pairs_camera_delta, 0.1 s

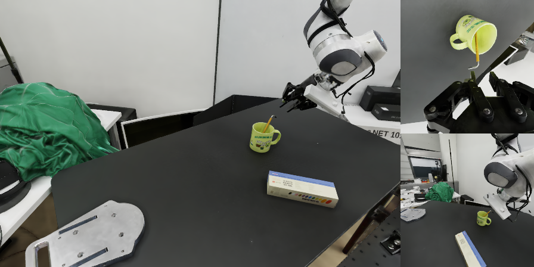R 329 -104 881, -43 41 80, -86 -46 -22, 31. Camera 588, 2 -83 -56

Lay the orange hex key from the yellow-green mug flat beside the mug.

position x=+2 y=-4 z=+5 rotation rx=+0.6 ry=+0.6 rz=-0.2 grip=+1
